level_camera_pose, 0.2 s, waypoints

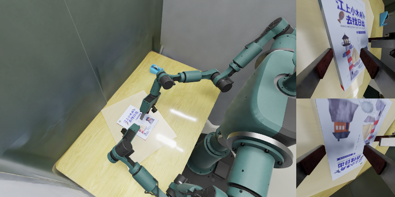R -23 919 435, -32 87 -38, -44 -49 -75, 65. L -80 921 336, 23 71 66, 51 -67 54, 46. Camera 967, 0 86 51, 100 0 0
R494730359468587462456451425065 L480730334523571566551433554046

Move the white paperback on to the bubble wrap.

R494730358468586461456450426062 L480731334524570568550431552045
